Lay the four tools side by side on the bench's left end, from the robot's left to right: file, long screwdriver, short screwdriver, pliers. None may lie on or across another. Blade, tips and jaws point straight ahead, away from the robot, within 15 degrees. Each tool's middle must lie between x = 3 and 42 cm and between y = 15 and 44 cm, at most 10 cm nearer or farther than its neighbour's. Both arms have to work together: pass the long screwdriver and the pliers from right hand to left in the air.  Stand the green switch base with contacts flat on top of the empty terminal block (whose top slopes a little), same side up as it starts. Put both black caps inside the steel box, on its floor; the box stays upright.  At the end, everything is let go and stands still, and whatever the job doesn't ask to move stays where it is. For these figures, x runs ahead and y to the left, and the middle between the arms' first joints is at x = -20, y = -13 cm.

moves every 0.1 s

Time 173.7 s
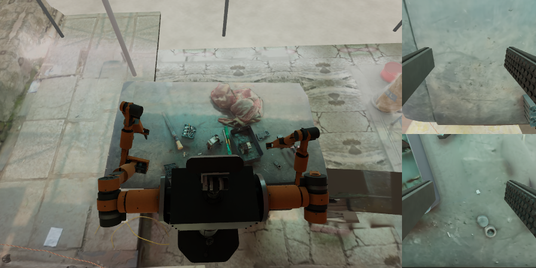C563 R605812381497597524600502503072e628793321 L404809394498600497600502501073e400781343

L503500502e501499501
L514499510500502499500e504495506
L526501517499504497500e508491512
L538502523498506496500e513487517
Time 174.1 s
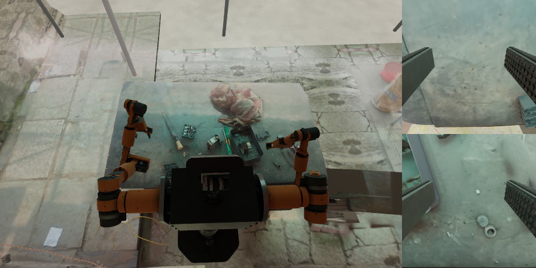C563 R605812381498597524600502503072e628793321 L408810397499600495600501498073e401779345

L549502527498507497500e516483521
L557502528498508497500e519479524
L562502526497508497500e521475525
L564502523496507497500e523472526
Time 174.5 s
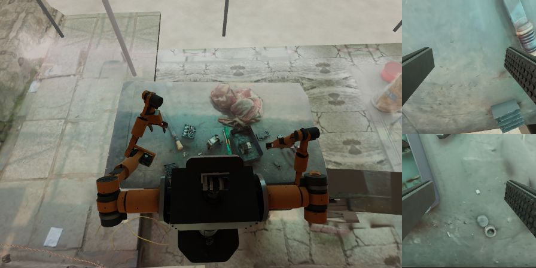C563 R605812381498597524600502503072e628793321 L433813409502599489599496486073e410770356

L563503519496505498500e525469525
L560503515496504499500e525468523
L554502512497503500500e525466522
L547501511497501502500e524465519
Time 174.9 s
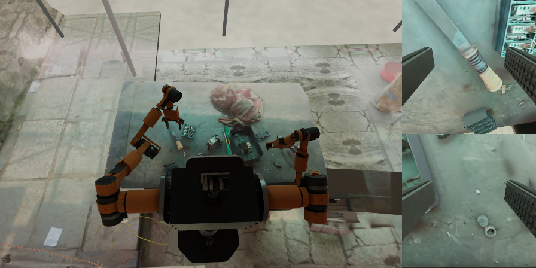C563 R605812381498597524600502503072e628793321 L456817415501598483598496481073e419757365

L539501509498499502500e524466517
L531500508499498502500e521470513
L523500508499497503500e518472510
L518498508500497502500e515476508
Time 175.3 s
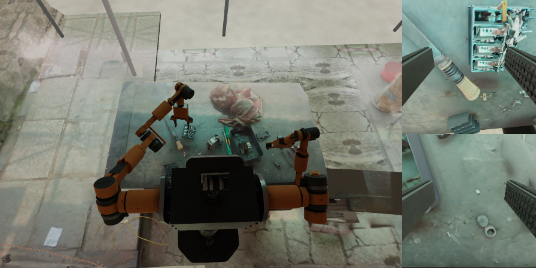C563 R605812381498597524600502503072e628793321 L467818418497598480599500485073e427746371

L513497506501497501500e510483505
L508497504e506490503
L504497503e503495501
L503497502
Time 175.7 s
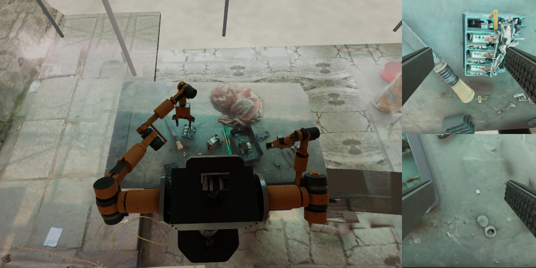C563 R605812381498597524600502503072e628793321 L469819419496598480599501487073e429742372

L503497501
L503497501
L503497501
L502498501
hold
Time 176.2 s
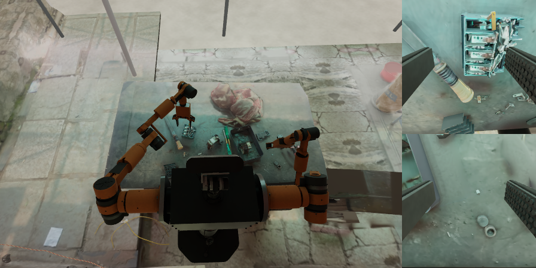C563 R605812381498597524600502503072e628793321 L469818420497598480599501487073e430742372

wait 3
L503504498500501500488
L506509495500503500488
L507510494500503500491
L506508495500502501500
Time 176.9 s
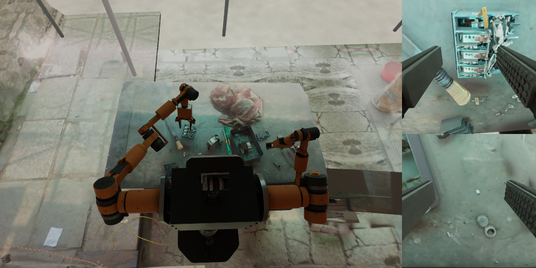C563 R605812381498597524600502503072e628793321 L472821418496598481599501484059e431743371

L503510497
L500513498e495502500
L499509498e494500502
L498504499
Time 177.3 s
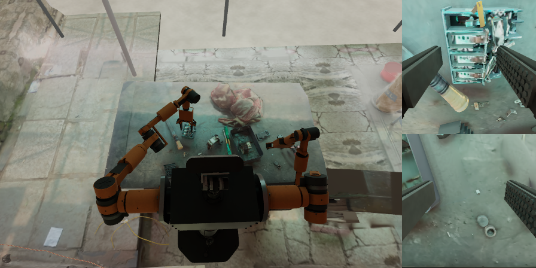C563 R605812381498597524600502503072e628793321 L473825417495598481599501483059e431744371

L500504500
L500503500500500500460
L500501500500500500460
L499500500500500500460
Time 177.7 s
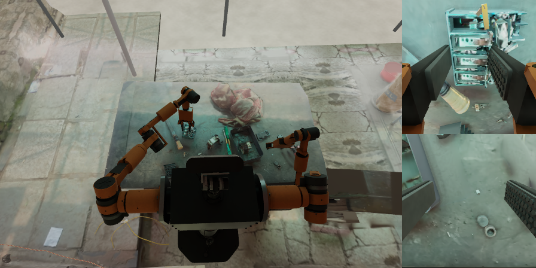C563 R605812381498597524600502503072e628793321 L472825417495598481599501483038e431744371

L500500500500500500463
L500500500500500500463
L500500500500500500463
L500485500
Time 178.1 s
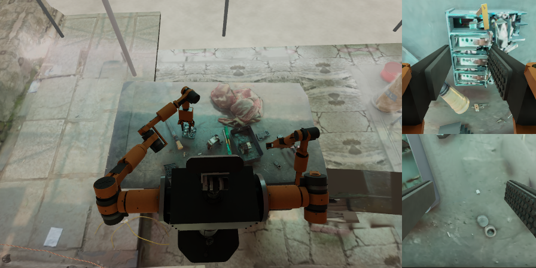C563 R605812381498597524600502503072e628793321 L472824417495598481599501483038e430744371

L500471500
L500467501
L500469500
L500482500
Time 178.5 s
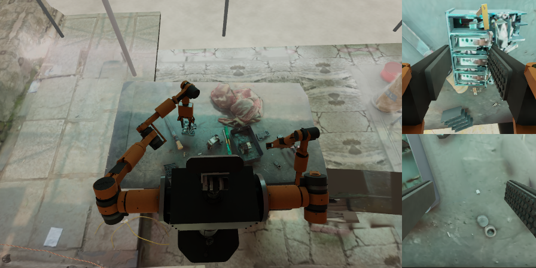C563 R605812381498597524600502503072e628793321 L473812417496598481599501483038e429740373

L499495501
hold
hold
hold
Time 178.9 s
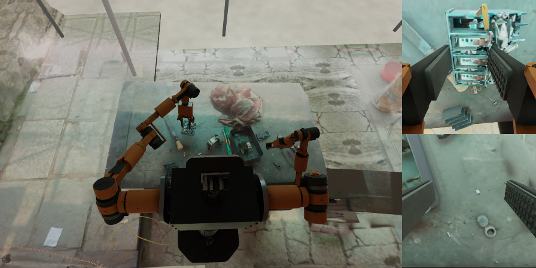C563 R605812381498597524600502503072e628793321 L473812417496598481599501483038e429740373

hold
L500500498e499502500
L501500492499502500490e497506499
L500501484498504500490e496510497
L499501476498506501490e493516495
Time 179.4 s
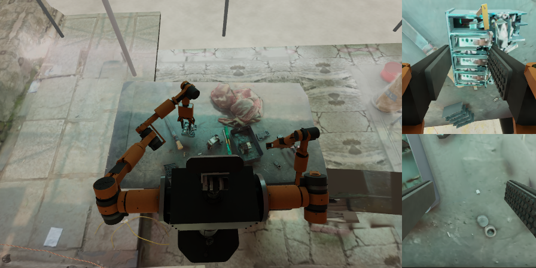C563 R605812381498597524600502503072e628793321 L473811413495598480598501479038e428743372

L497502469498508502490e492520494
L496502463497509502490e491523492
L493502458497510502490e490525490
L489502454497511503490e488527488
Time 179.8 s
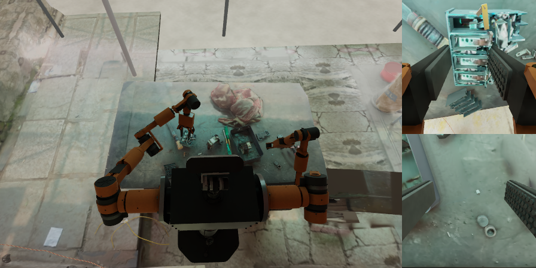C563 R605812381498597524600502503072e628793321 L472812399490597478595502468038e425751369

L485502450497512503490e488528486
L482500449498513503490e487529485
L479499450498513503490e487528483
L477499453499513502490e487527483
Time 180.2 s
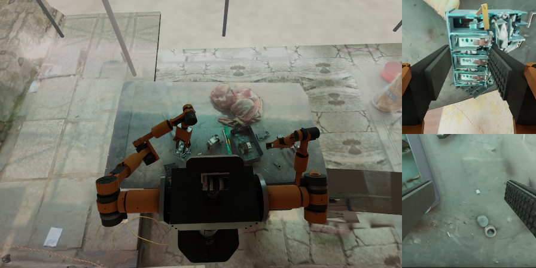C563 R605812381498597524600502503072e628793321 L465811375481596477586505449038e419764362

L475499456499512501490e487526482
L474498459499511501490e488524482
L475497464500511501490e490520483
L478498471501510501490e492517485
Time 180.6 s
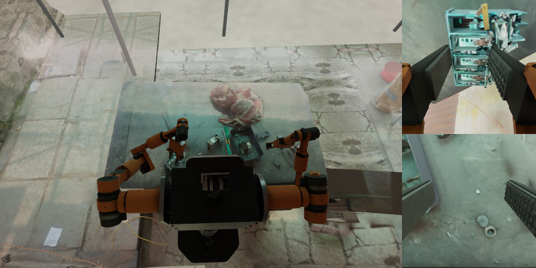C563 R605812381498597524600502503072e628793321 L455810359476595481576506435038e415773355

L481498478501507501490e493514488
L486498484500505500490e495510491
L492499490500503500490e497506495
L496500496e499502498
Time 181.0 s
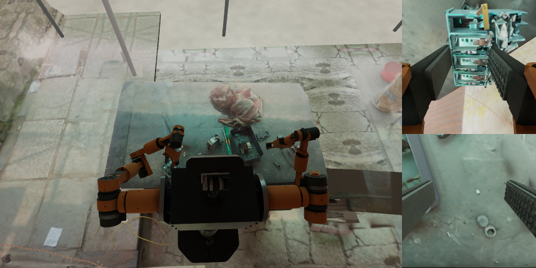C563 R605812381498597524600502503072e628793321 L450809352475595483572506431038e413777351

hold
hold
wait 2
L500506500
L500512500
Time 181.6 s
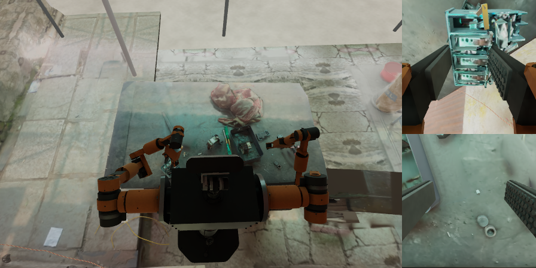C563 R605812381498597524600502503072e628793321 L450811353474595483571507430038e412777351

L500514500
L500515500
L500511500
L500506500
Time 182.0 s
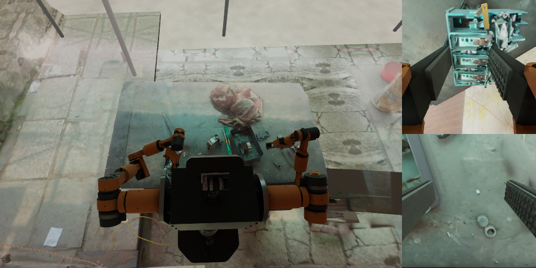C563 R605812381498597524600502503072e628793321 L450816352474595483572507431038e410779349

L500504500e503507493
L500503500500500500520e504506493
L500501499500500500520
L500500500500500500519
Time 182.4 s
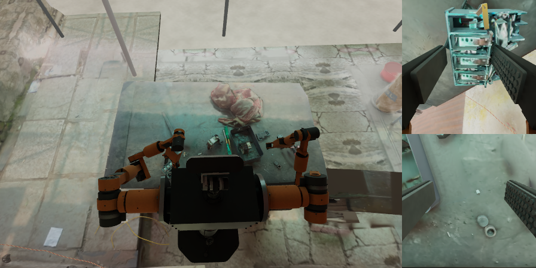C563 R605812381498597524600502503072e628793321 L449817353474595483572507430053e411780348

L500500500500500500508
hold
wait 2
L501492500
L500484500
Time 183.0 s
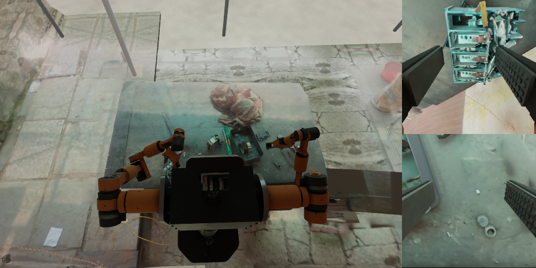C563 R605812381498597524600502503072e628793321 L450816352474595483572507430056e411780348

L500474500
L501467500
L501473500
L501481500e495480519
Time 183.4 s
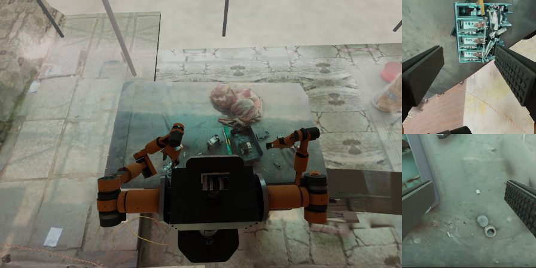C563 R605812381498597524600502503072e628793321 L450804352474595483572507431056e418777351

L500490501e489482518
L498496502
hold
hold
L505503504500495499500e499500500
